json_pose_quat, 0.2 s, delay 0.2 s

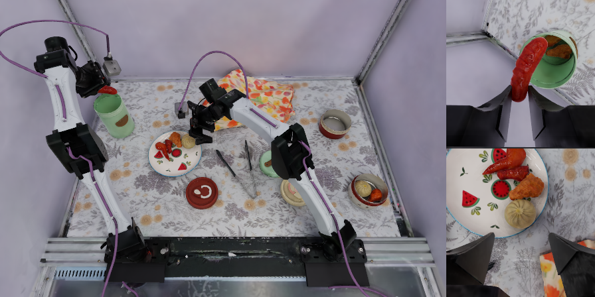R 410 135 89, -1 72 -69, 99 11 10, 85. L 497 479 230, 56 -15 -82, -77 -46 -44, 24. Camera -176 19 937, 52 2 -86, 0 -100 -2
{"right": {"position": [0.410, 0.135, 0.089], "rotation": [0.257, -0.598, -0.700, -0.294], "gripper": 0.085}, "left": {"position": [0.497, 0.479, 0.230], "rotation": [0.090, -0.803, 0.514, -0.289], "gripper": 0.024}}

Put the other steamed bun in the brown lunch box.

{"right": {"position": [0.409, 0.158, 0.059], "rotation": [0.256, -0.599, -0.698, -0.297], "gripper": 0.086}, "left": {"position": [0.499, 0.478, 0.187], "rotation": [0.102, -0.808, 0.538, -0.216], "gripper": 0.000}}
